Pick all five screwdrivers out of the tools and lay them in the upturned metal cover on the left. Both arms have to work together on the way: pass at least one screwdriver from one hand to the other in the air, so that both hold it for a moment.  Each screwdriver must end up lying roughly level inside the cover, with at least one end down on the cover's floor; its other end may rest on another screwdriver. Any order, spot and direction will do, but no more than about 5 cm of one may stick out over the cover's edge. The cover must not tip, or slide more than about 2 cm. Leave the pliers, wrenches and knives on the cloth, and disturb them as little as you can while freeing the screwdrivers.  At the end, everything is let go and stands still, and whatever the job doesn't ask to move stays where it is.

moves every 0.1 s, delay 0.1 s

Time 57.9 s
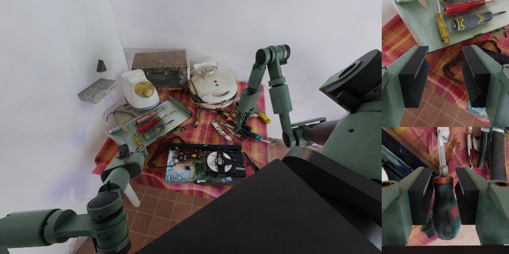C549 R560668398499600500575501566020e593636352 L451645341485564576595489529029e391613268 E468548

R440486518503485499490
R439494519503486499490e463484522
R438496519502486499490e462482521
R438496519502486499490
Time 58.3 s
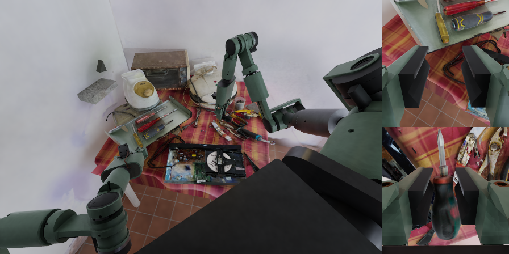C549 R535663406501600503557497582020e576629364 L451645341485564576595489529029e391613268 E468548

R437496519502487499490
R437496519502487499490
R438496518502487499490
R438495518502487499490
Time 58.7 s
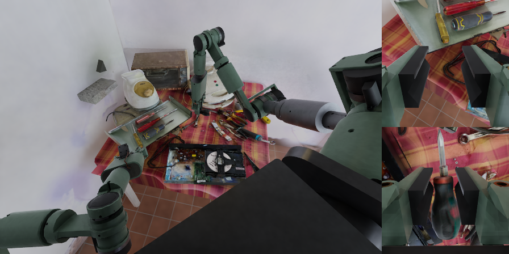C549 R509662414502600506539494592019e557620370 L451645341485564576595489529029e391613268 E468548

R441502517502486498490
R444509516503486498490
R465514510502493500490
R486517504
